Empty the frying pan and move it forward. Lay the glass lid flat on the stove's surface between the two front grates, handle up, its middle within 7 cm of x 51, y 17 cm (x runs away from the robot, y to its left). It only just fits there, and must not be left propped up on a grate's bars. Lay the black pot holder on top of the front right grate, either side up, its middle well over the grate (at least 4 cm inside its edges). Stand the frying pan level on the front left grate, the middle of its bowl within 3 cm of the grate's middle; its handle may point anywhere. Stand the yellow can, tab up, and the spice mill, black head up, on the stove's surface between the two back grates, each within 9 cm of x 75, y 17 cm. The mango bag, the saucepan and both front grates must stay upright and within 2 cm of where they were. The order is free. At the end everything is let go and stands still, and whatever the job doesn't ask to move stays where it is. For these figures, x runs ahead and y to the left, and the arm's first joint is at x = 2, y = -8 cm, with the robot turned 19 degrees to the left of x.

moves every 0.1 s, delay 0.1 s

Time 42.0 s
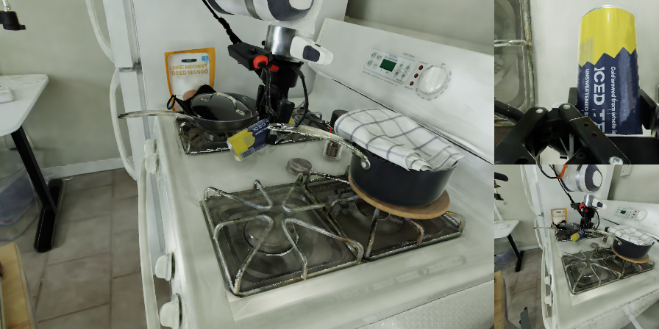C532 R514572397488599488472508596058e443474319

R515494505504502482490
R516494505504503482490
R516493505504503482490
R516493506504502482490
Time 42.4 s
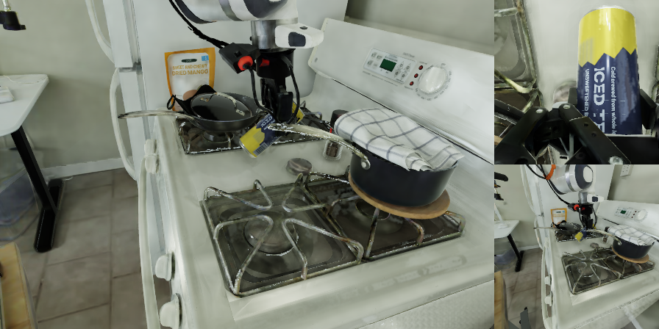C532 R520569400514599495478508597058e435468317

R517493506504502482490
R517494506504502482490
R517494505504502482490
R517494506504503482490
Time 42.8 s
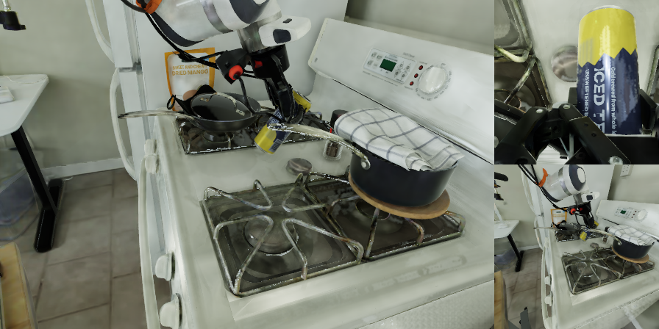C532 R527566403539592500483507598058e430465316

R518494506504503482490
R518494507504502482490
R518495506504502482490
R518497507504502481490
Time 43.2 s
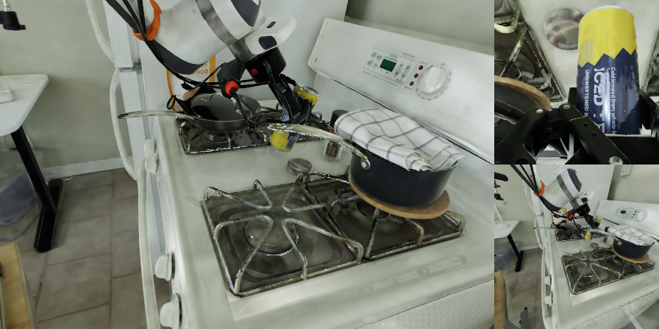C532 R533563405561579503489504599058e429465317

R518502507504502482490
R516505507503502485490
R512505505502501490490
R507503504501500494490
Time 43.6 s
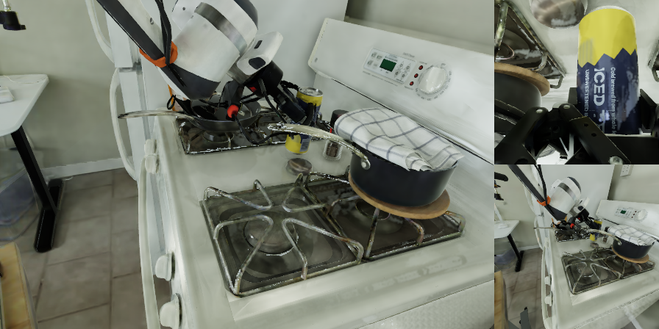C532 R539565406577564504494501600058e431467321

R504505502500499497490
R504507500
R503506502500500498490
R503504503
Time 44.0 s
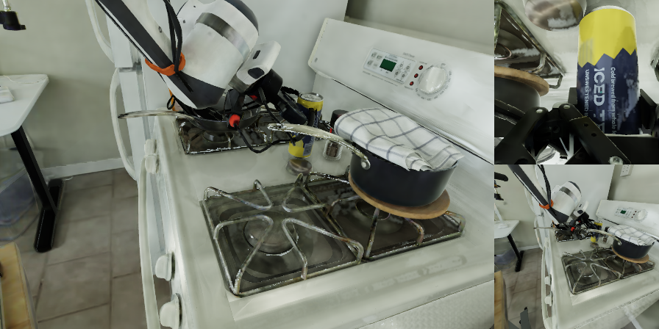C532 R540568407579561505494501600058e432468323

R503505502
R503504501
R503501502
R502500502
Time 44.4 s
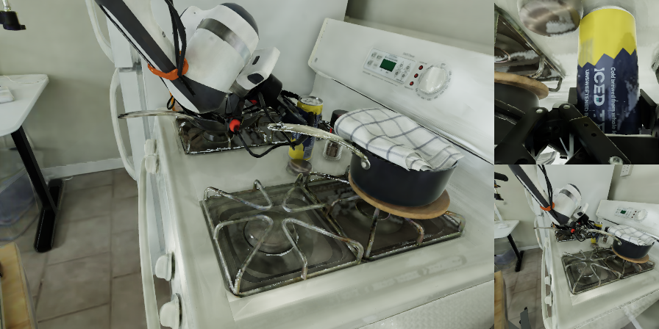C532 R541570407579561505494500600058e433469323

R502500502
R502500502
R502500502
R501500502
R500500501
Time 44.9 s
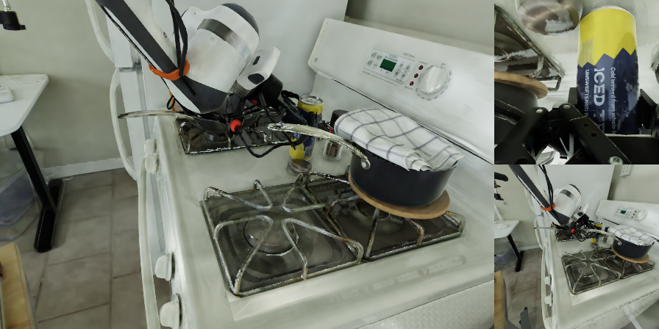C532 R541570407580560505494501600058e433469324

R500500500
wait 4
R500500500501500499521
R500500500501500499521
R500500500500500500521
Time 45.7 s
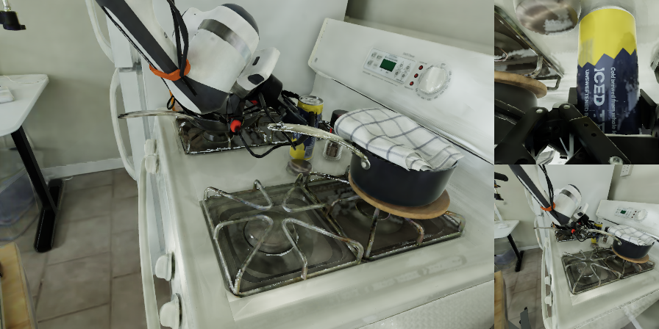C532 R541570407580560505493500600062e433469324

R500500500500500501513
R492490499
R485481498500501502500
R478476499500502507500
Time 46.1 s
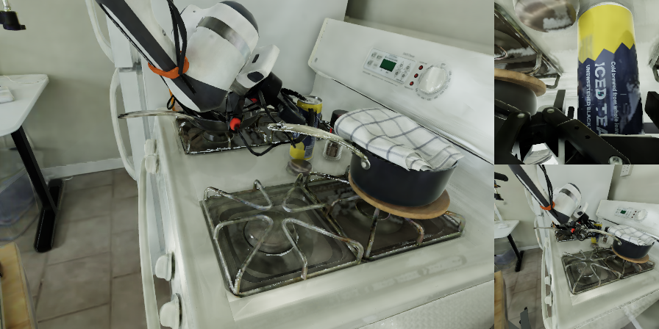C532 R540567407580560506493499600079e431468323

R477478501500503511500
R477484506501503514500
R475487509501503516500
R472491513501503517500
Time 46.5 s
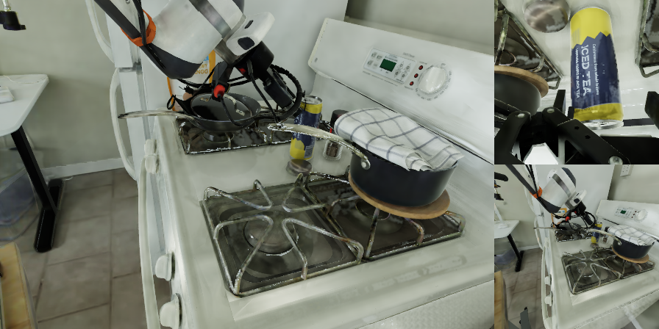C532 R530558409569572504497497600079e426464318

R473491515500504516500
R474492515500504516500
R474492516501503517500
R475494517502503518462
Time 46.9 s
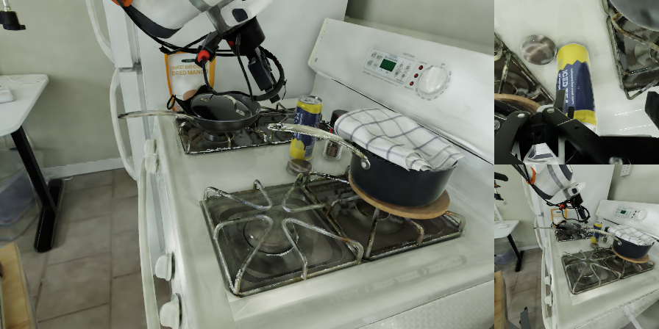C532 R519554416550586502504495600079e424463318

R475495517501504517462
R474497518501503517465
R473497518501503518476
R474497518501504518486
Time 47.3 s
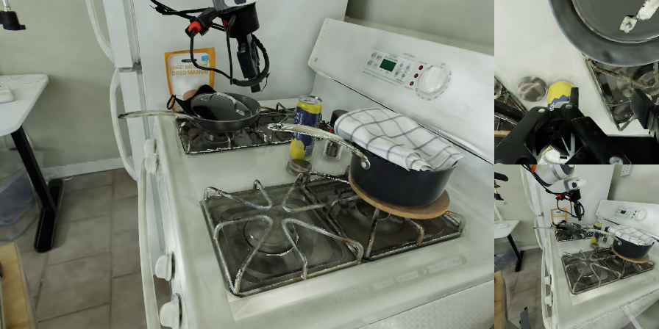C532 R507552423527596502511495599050e426465321

R475497518501503517500
R485499512501502510500
R488500509501502509500
R485500509501502510500
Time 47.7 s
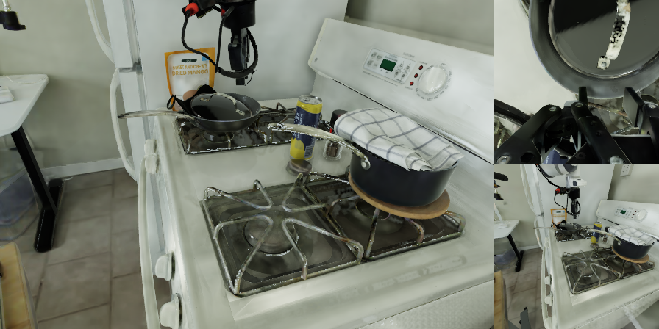C532 R499551429508600503516495599041e430469325

R485499511501502511500
R491499507500501507500
R492500506500501506500
R491500506500501505500
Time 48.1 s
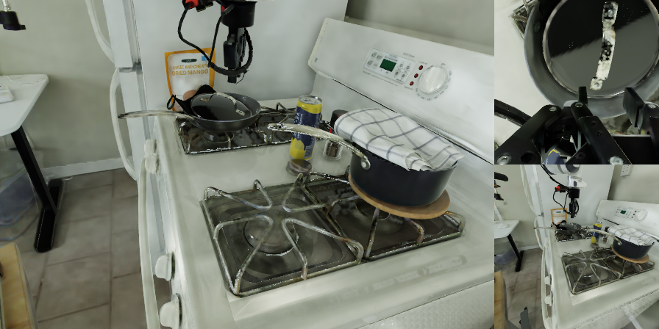C532 R494551432496600504519496598041e433471327

R493500505500501505500
R494500504500501505500
R494499505501501505500
R494499504501501504500
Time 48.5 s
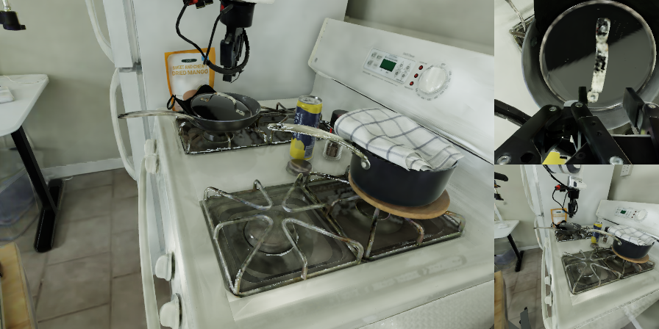C532 R491551434489599505520497598041e434473329

R494500503500501504500
R496500502
hold
hold
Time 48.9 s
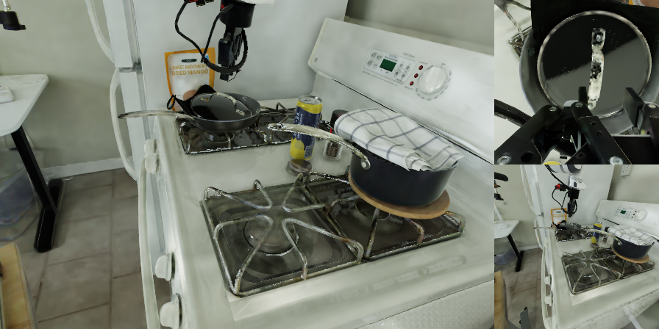C532 R489551436485599506521498598041e435474329

hold
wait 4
R499512499501502501500
R498523499503503502500
R497531500503502502500
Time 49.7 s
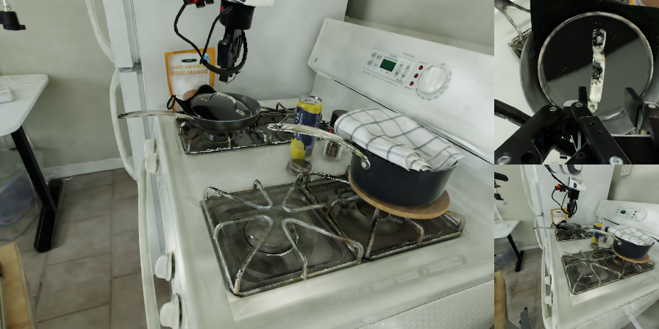C532 R489553435484598506523497597041e436474329

R497528500
R497520502
R499516502
R500508501501501500460
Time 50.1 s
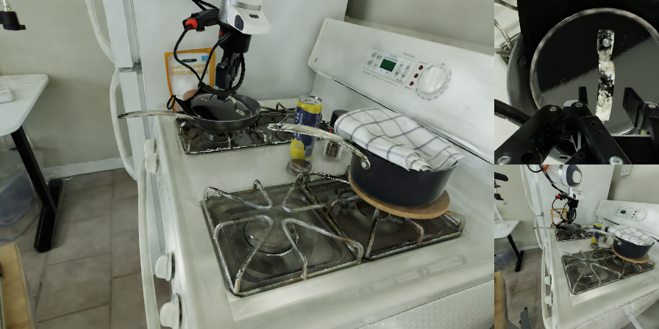C532 R488564436482598508524496597041e437475329

R500502500501501500460
R500500500501500500463
R500500499500500500473
R500501500500500500483
